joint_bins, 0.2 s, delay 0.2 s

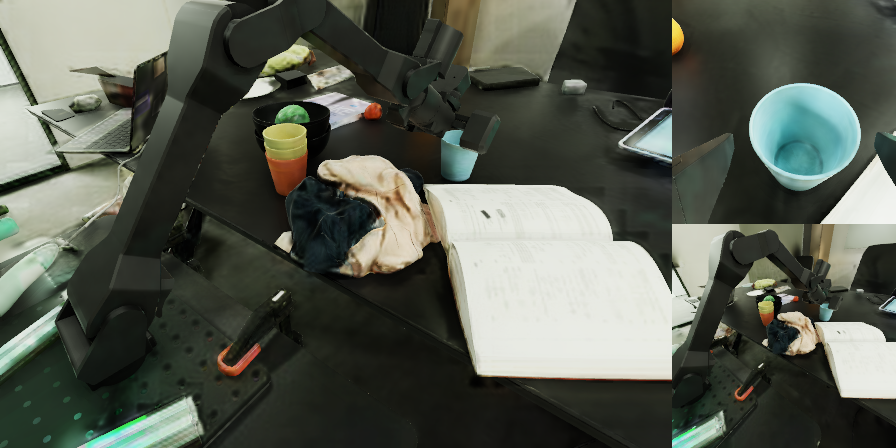R joints -6 129 96 -2 -1 0, 619 -63 99, 82 -7 -57, -9 -100 0, 85. Camera -19 -326 374, 60 54 -59, 65 -76 -2

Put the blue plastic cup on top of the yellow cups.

129 133 133 128 130 130 239
